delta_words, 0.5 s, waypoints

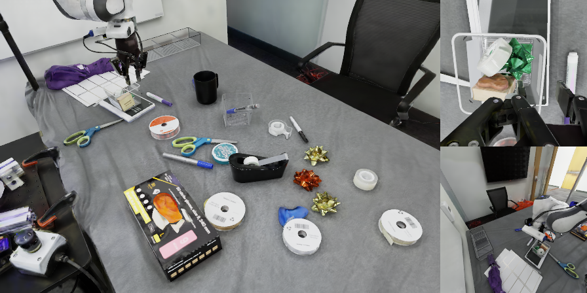R -344 504 939, -7 100 -7, 70 10 70, 39. Camera 608, -4 67 74, 100 5 0

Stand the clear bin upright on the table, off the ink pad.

R left 1 down 16 near 1 tipaway 0 close 15
